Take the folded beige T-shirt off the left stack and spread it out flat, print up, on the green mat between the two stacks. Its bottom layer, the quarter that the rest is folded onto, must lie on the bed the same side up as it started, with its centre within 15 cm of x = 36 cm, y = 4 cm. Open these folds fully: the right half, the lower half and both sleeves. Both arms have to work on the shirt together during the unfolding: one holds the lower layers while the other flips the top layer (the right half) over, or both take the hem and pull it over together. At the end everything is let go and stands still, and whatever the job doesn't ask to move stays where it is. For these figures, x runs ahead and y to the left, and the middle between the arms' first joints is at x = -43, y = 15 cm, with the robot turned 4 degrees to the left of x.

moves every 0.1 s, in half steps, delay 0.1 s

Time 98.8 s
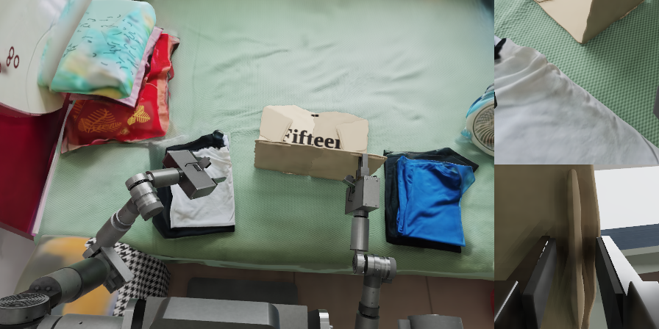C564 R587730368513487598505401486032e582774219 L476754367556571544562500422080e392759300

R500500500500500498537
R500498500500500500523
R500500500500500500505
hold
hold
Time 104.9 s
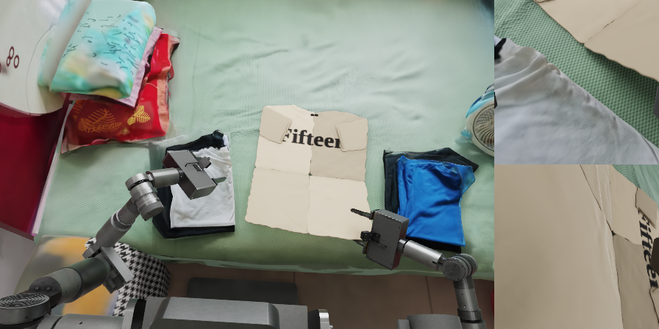C564 R582770328435554554509436576080e651749212 L476754367556571544562500422080e392759300

R500526490494500500500
R500526490494500500500
R498528490494500500500
R498528490494500500500
R500526490494500500500
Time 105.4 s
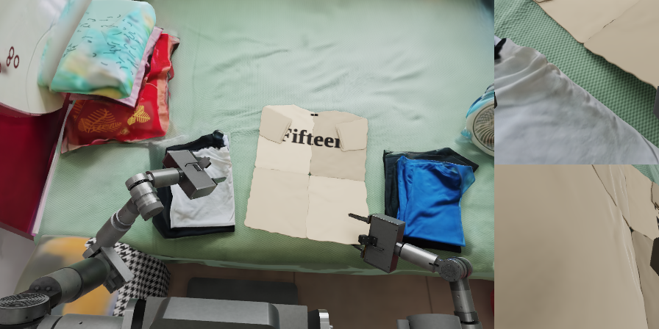C564 R582776325435557551510440579080e650750211 L476754367556571544562500422080e392759300

R500526492494500500500
R498526492492500502500
R498526490490500502500
R499526488490500500500
R500524490490500500500
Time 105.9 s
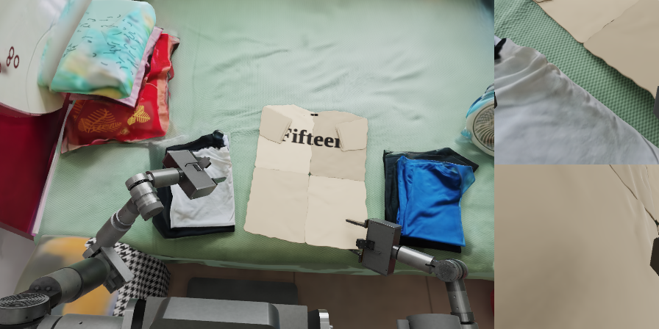C564 R582784323434560546510446584080e649751210 L476754367556571544562500422080e392759300

R498524490490500502500
R498524490492500502500
R500520492494500500500
R499516488490500500500
R497516480486500501500
